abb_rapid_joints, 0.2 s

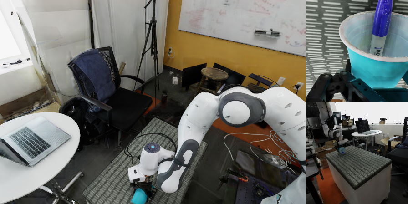R joints -11 61 21 -109 -27 168 -67, 543 185 39, -1 23 -97, -100 -4 0, 75. Camera 360 471 951, 38 -68 -62, -85 -52 6
MoveAbsJ [-11.1,61.2,21.4,-109.0,-27.5,168.0,-67.2], vmax, fine, tool0;
g_MoveTo 75.1;

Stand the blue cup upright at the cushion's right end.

MoveAbsJ [-12.2,58.5,22.6,-111.4,-27.1,167.0,-67.1], vmax, fine, tool0;
g_MoveTo 74.8;
